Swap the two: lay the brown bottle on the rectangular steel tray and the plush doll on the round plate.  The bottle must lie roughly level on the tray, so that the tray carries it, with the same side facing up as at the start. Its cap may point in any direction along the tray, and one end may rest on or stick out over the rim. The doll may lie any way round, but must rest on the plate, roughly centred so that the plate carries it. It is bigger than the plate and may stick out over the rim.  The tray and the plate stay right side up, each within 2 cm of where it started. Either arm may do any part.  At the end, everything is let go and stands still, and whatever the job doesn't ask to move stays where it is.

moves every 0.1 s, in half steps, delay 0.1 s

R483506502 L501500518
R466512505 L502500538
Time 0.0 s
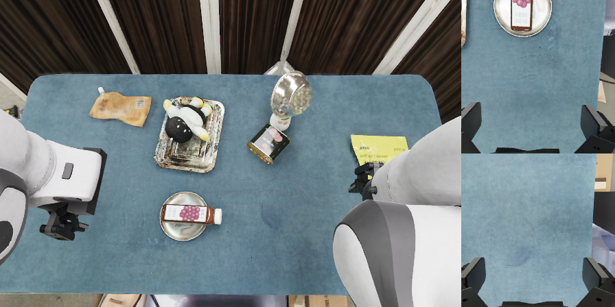C568 R561638273501600499498499400085e557552155 L437636278499600500496500400085e432553160

R424526511 L506500583
R384540517 L508504625
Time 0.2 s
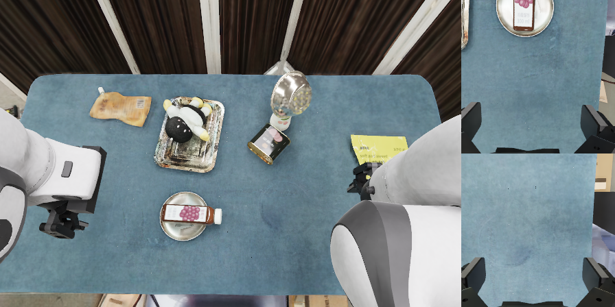C568 R560638273502600499499499400085e557552156 L437636280499600501496501400085e432552161

R350556522 L512510666
R331568523498504501500 L513516693493500499500
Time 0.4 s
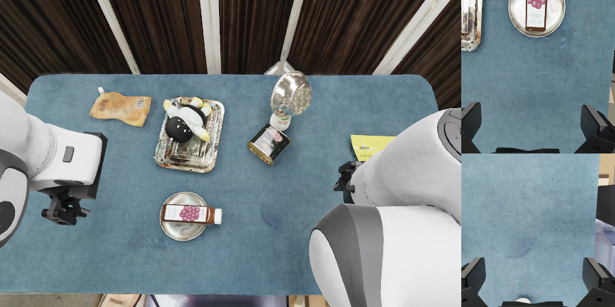C568 R552639275502600500499500400085e557552157 L437634287499600503496503400085e432550167

R324574524498506501500 L514520708493500499500
R324576527496506502500 L517522713492500498500
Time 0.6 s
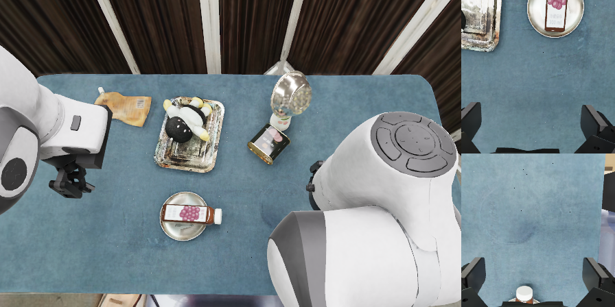C568 R539643276502600501499501400085e557550160 L438634299499600503496503400085e433547179

R325574529497506504500 L518520697492500498500
R323570534496506505500 L517518679494500497500
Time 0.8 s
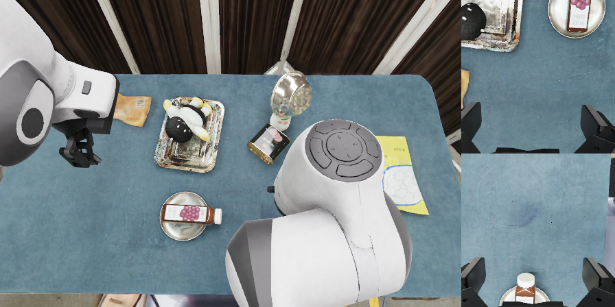C568 R527648277502600501499501400085e556548166 L438634313499600502496502400085e434545194

R319568536496506505500 L516516639495500498500
R317570535496506505500 L515512603
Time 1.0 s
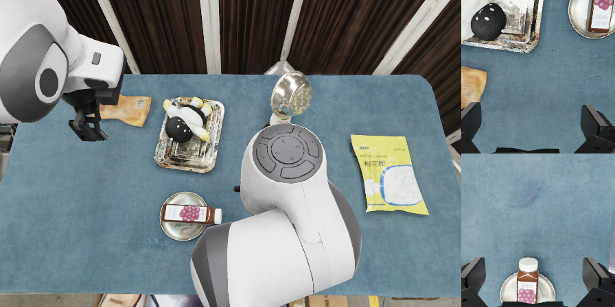C568 R515652278502600502498502400085e554547173 L439635325499600502496502400085e434545206

R317576535496506505500 L514508563494500497500
R318582534495506503500 L511504533494500497500
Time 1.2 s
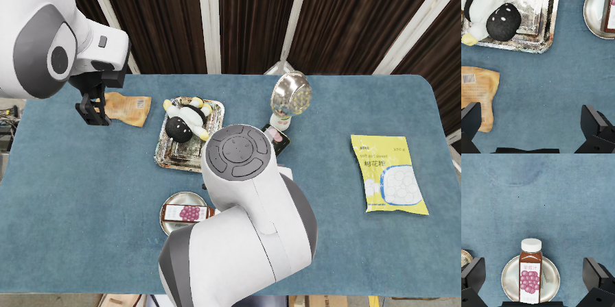C568 R502656280501600502498502400085e551546181 L439636332499600502496502400085e435547213

R336604536494506501500 L510502515494500497500
R348624534494506501500 L510502506
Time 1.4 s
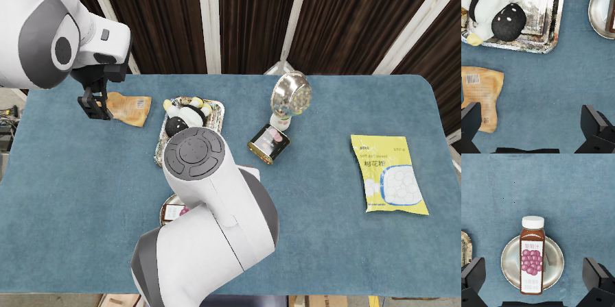C568 R490661282501600502497502400085e549545191 L439636334499600502496502400085e435547216

R389638530495506503500 L509502504
R424646523495504503500 L509504504
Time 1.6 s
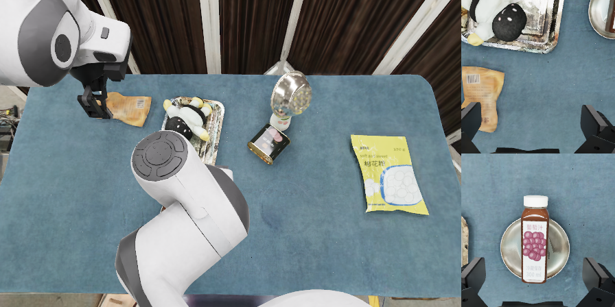C568 R480668283501600502496502400085e546547203 L439636335499600501496501400085e435547216

R457624517495504503500 L507506505
R474596512 L506506503
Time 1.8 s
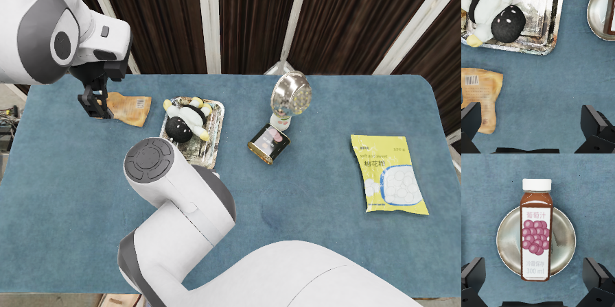C568 R475678284500600501496501400085e544550213 L440636335499600500496500400085e435548217

R483558511 L504504503
R488530511
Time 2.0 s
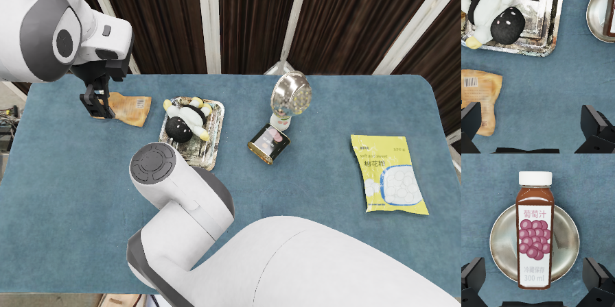C568 R474685284500600499495499400085e542552219 L440637335500600499496499400085e435548218

R489512508
R490508507
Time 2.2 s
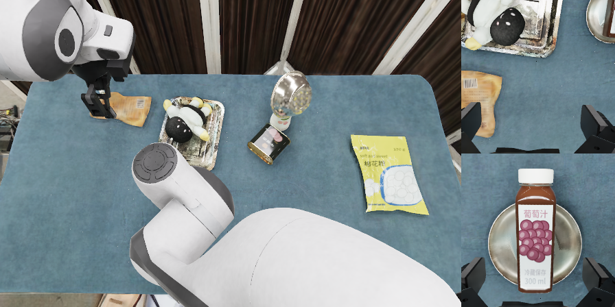C568 R474687285499600499495499400085e542553221 L441637335500600499496499400085e435548218

R491508505
R495510503
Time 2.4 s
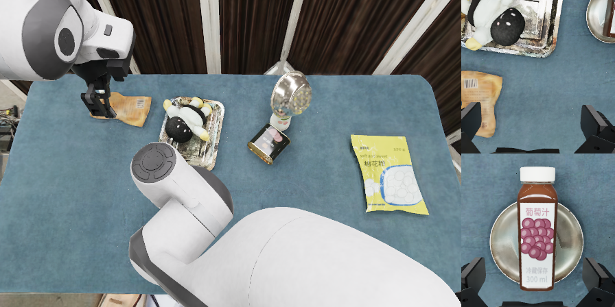C568 R473686285500600500495500400085e542553222 L441637335500600499496499400085e435548218

R496510502
R499508503
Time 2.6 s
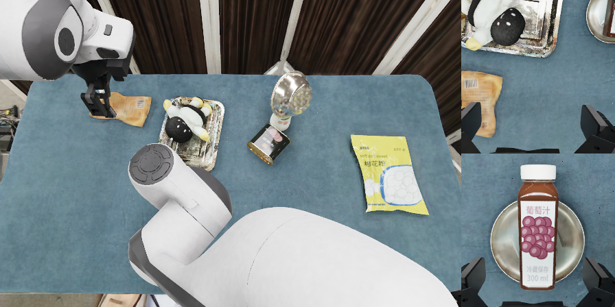C568 R473687285500600500494500400085e542553222 L441637335500600499496499400085e435548218

R499504503
hold
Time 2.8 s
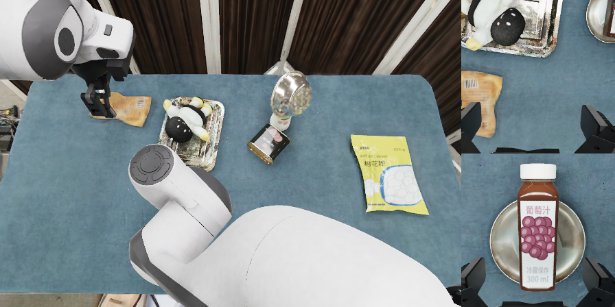C568 R472687286500600500494500400085e541554223 L441637335500600499496499400085e435548218

hold
hold
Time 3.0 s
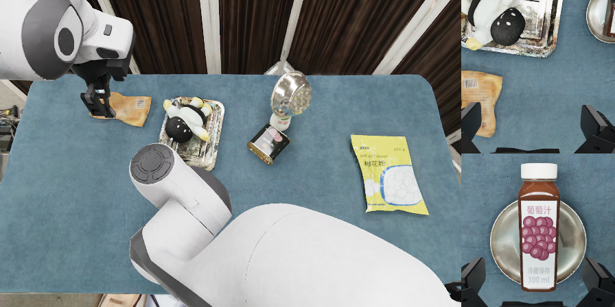C568 R472688286500600500494500400085e541554223 L441637335500600499496499400085e435548218

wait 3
R500516496500500500490
R501536493500500500490
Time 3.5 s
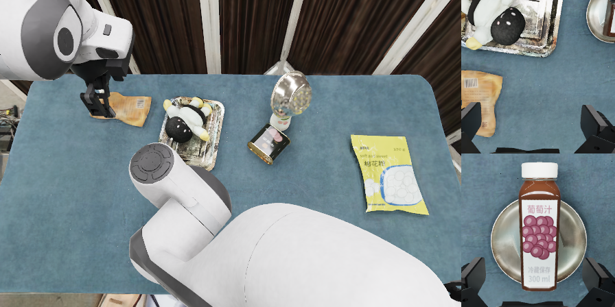C568 R472688286500600500494500400083e541554223 L440637335500600499496499400085e435548218

R500562491500500500493
R500586491
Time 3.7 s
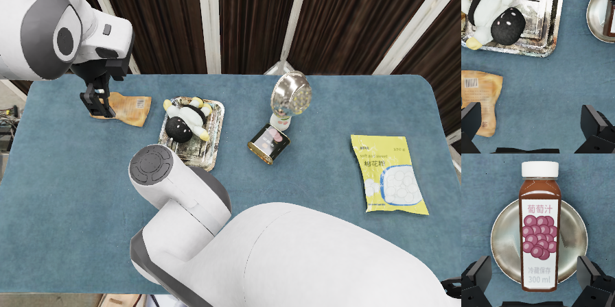C568 R472689286500600500494500400075e541554224 L440636335500600499496499400085e435548218

R502596492
R502598495
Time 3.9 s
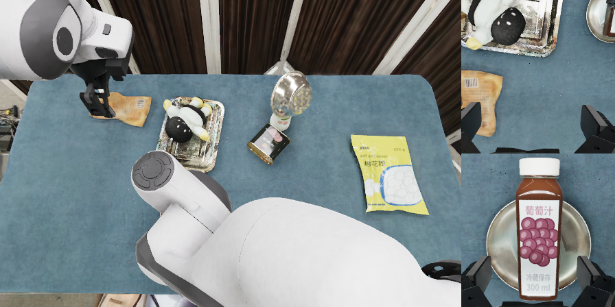C568 R472695285500600501495501400075e540556227 L440636335500600499496499400085e435548218

R501580497
R500562500
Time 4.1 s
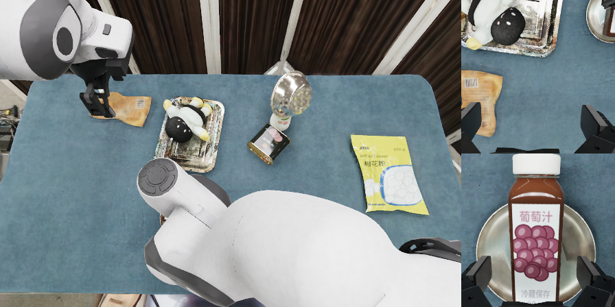C568 R472702285500600500495500400075e538559232 L440636335500600499496499400085e435548218

R497540504
R495526507
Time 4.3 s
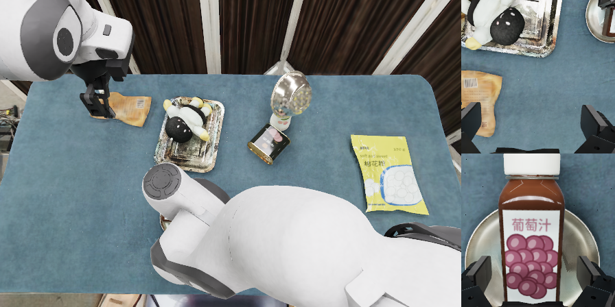C568 R473707284500600499495499400075e537562235 L441637335500600499496499400085e435548218

R495512507
R495506507
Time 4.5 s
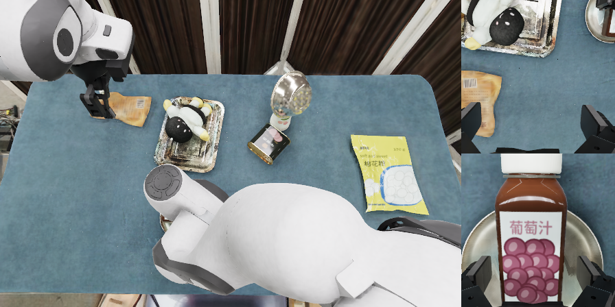C568 R473709284500600499495499400075e536563236 L441637335500600499496499400085e435548218

R497502506
R498500505
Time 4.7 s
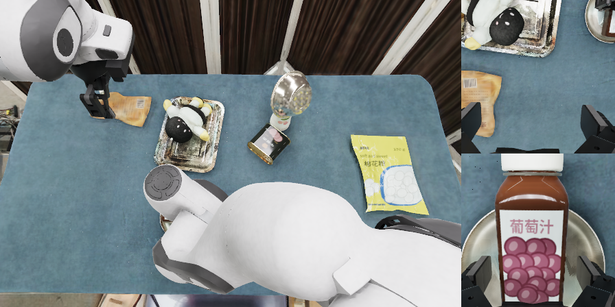C568 R472709284500600499495499400075e536563236 L441637335500600499496499400085e435548218

R498502505
R500502504
hold
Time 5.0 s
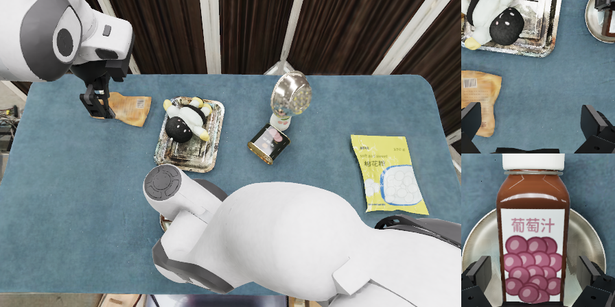C568 R472709284500600500494500400075e536563236 L441637335500600499496499400085e435548218

hold
hold
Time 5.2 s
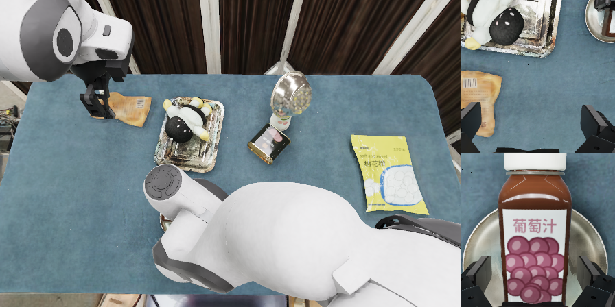C568 R472709285500600500494500400075e536563236 L441637335500600499496499400085e435548218

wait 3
R500498500500500500460
R500498500500500500460
